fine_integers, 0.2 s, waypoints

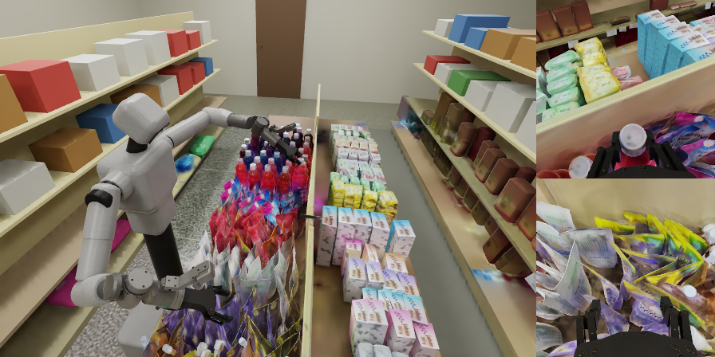R 469 -437 238, 76 31 -57, 37 -93 -1, 72. L 620 286 312, 82 -30 -48, -34 -94 0, 30. Camera 657 -879 974, -13 82 -55, 99 16 0
46925,-43698,23777,-25837,-4865,-13510,7236,61952,28618,31232,25233,-4482,14930,2974

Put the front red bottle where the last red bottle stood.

46925,-43699,23776,-25837,-4865,-13510,7240,62019,28648,26829,25130,-4412,15034,0
